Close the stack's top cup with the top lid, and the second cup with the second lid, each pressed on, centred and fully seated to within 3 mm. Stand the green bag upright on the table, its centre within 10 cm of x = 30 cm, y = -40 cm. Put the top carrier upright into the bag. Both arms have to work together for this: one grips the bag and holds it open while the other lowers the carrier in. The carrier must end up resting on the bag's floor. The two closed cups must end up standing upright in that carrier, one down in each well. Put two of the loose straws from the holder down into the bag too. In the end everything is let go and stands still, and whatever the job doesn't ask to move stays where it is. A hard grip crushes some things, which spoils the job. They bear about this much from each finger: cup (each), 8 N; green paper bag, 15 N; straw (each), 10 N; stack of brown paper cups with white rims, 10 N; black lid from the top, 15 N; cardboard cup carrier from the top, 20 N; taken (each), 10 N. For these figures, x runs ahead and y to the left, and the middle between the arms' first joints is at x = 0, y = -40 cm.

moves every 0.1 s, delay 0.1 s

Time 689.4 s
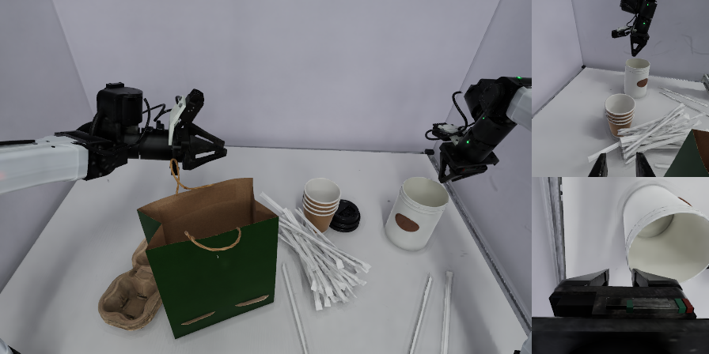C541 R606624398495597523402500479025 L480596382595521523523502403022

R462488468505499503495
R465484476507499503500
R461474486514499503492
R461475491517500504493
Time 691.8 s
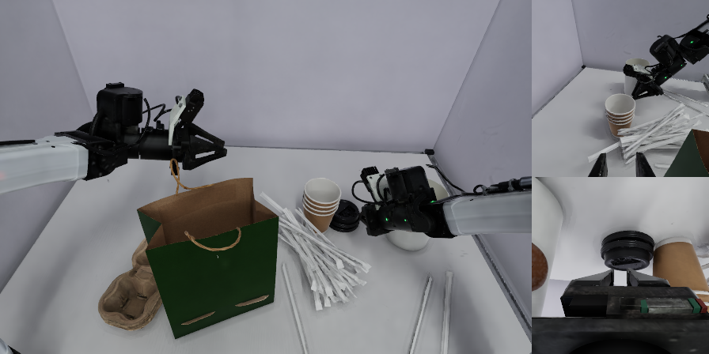C541 R561651389477573565406500466014 L480596382595521523523502403022

R485495523507500504500
R484495525507500504500
R485497523505500503500
R486497521505500503500
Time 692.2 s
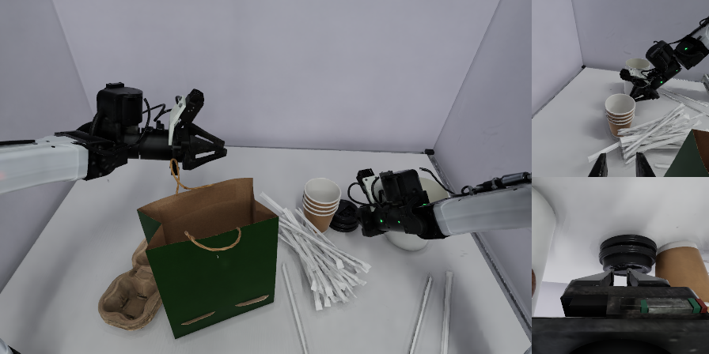C541 R560654392476572565406500466014 L480596382595521523523502403022

R486495520505501503500
R487495519505501503500
R487496518505500503500
R488495517505500503500
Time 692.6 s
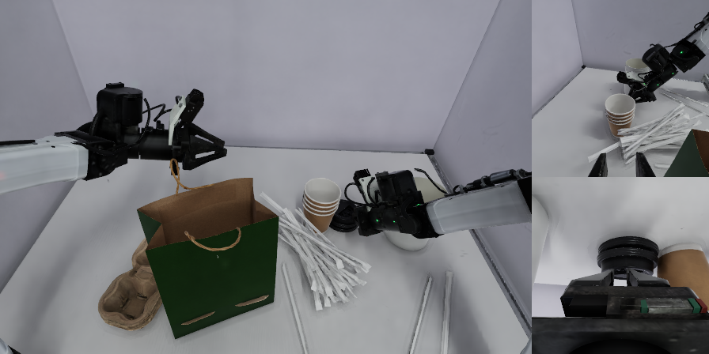C541 R559656394476572566406500466014 L480596382595521523523502403022

R488493516505500503500
R489491514504500503500
R489489514504500503500
R489489513504500503500
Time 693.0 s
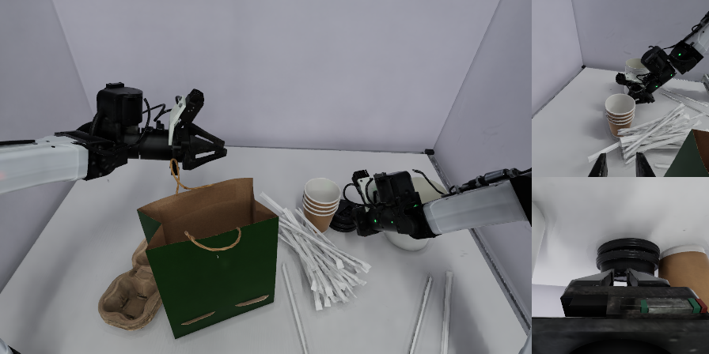C541 R559657395476571566406500466014 L480596382595521523523502403022

R490491512504500503500
R491493509503500502500
R493496505
R495498502
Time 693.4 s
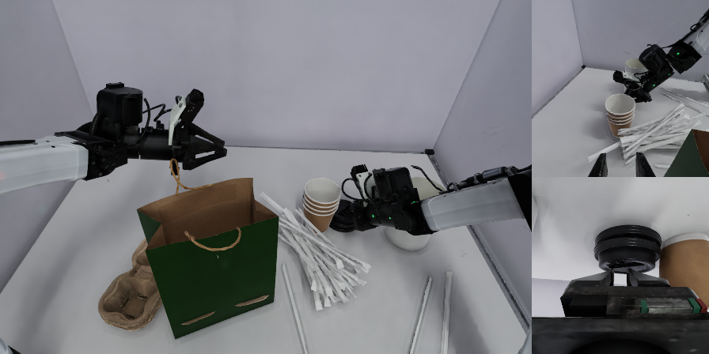C541 R557655398475569568406500466014 L480596382595521523523502403022

R497499500
hold
hold
hold
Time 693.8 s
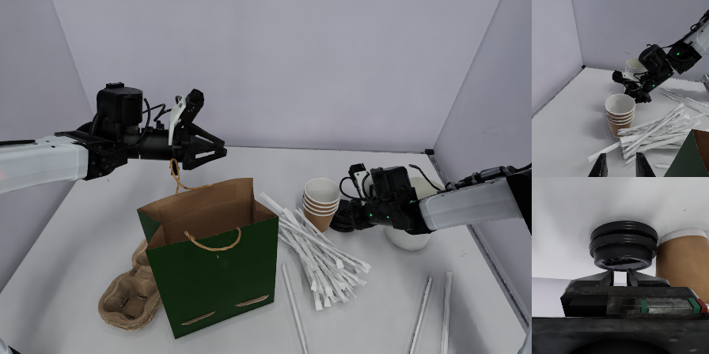C541 R556654398474568568406499466014 L480596382595521523523502403022

R501503500
R501506500
R501508500
R501509499
R501509499
R502509498
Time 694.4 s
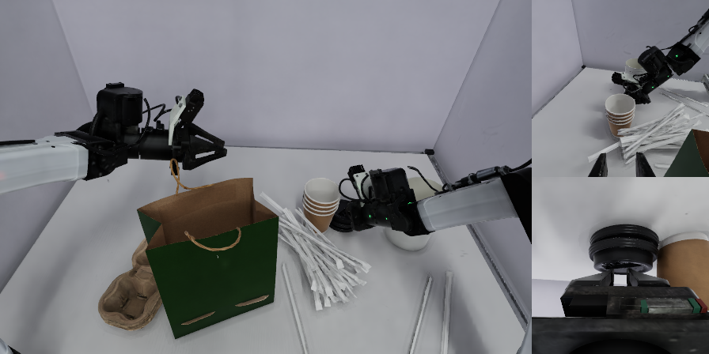C541 R556656399474568568406499466014 L480596382595521523523502403022

R502511497
R503513496
R503514495
R503515494
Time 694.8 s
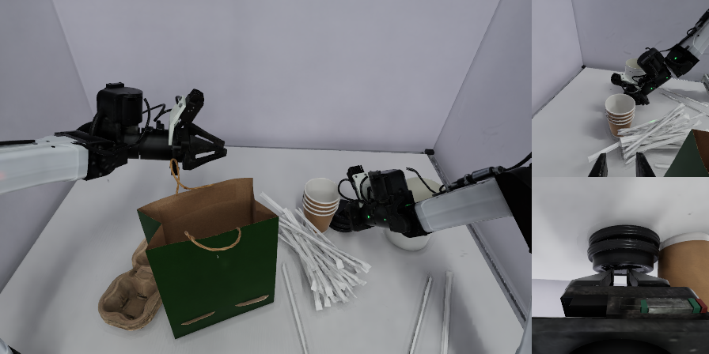C541 R555657400474567569406499466014 L480596382595521523523502403022

R504514493
R505514492
R505514491497501498500
R505514490497501498500
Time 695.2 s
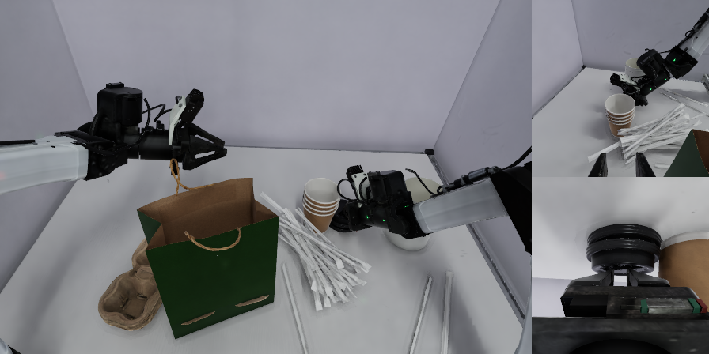C541 R555657401474566571406499466014 L480596382595521523523502403022

R505514490497501498500
R505514489496500498500
R505513490496500498500
R505513490495500498500
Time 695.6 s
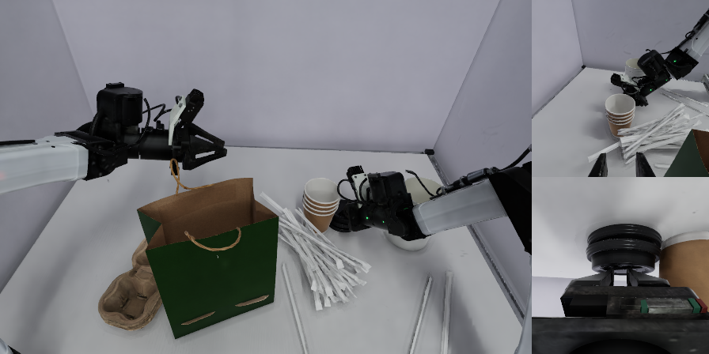C541 R555657401474565572406499466014 L480596382595521523523502403022

R505513490495500498500
R500500500500500500500
hold
R500499500
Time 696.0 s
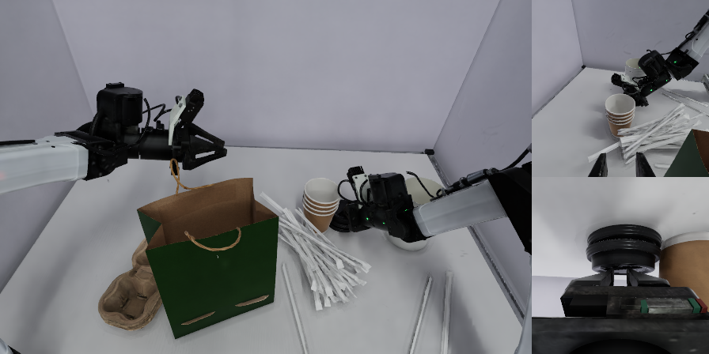C541 R555657401474564572406499466014 L480596382595521523523502403022

R500498500
hold
R503500500500502500500
R505501500500505500500
R509501499500509500500
R514501499499512499500
R518501499499514499500
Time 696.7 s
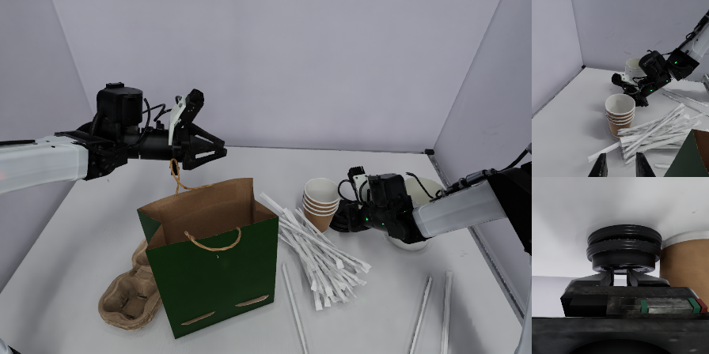C541 R555657401475563573405498469014 L480596382595521523523502403022

R521501499499516499500
R524501498499518498500
R525501497498518498500
R526501496498518498500
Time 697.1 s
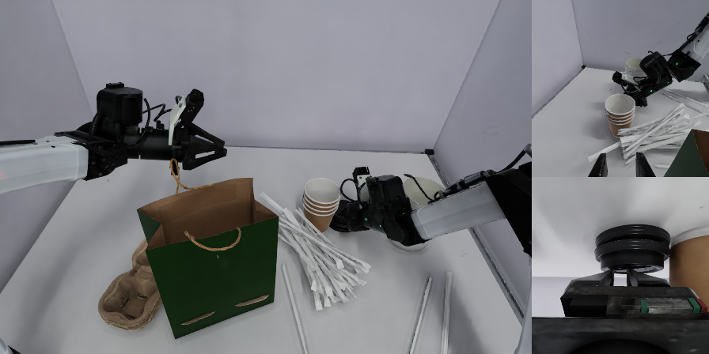C541 R558657401483562576402497481014 L480596382595521523523502403022

R527501496497518498500
R526500495497518498500
R524500495497516497500
R521500495497514497500
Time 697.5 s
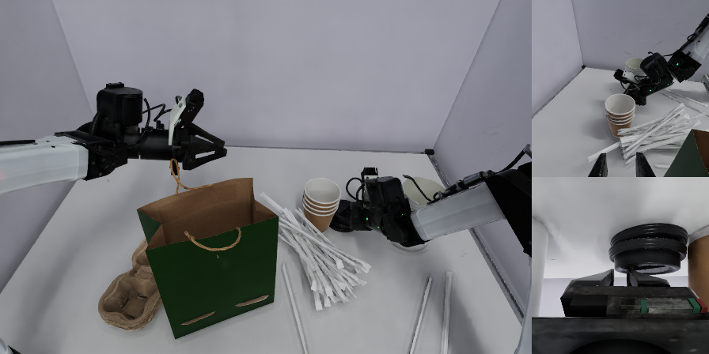C541 R563658401494562578400497495014 L480596382595521523523502403022

R519499495497513497500
R519498495498513498500
R518498496498512498500
R515497497498509498500
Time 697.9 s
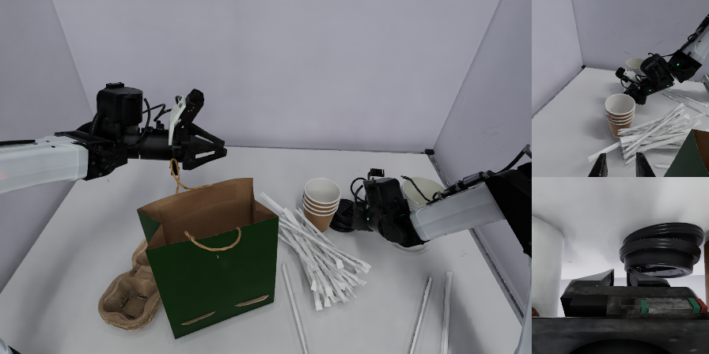C541 R567658401503562578400497507014 L480596382595521523523502403022

R509497497498505498500
R504491503501503500500
R502486507504503501500
R500484509505502502500
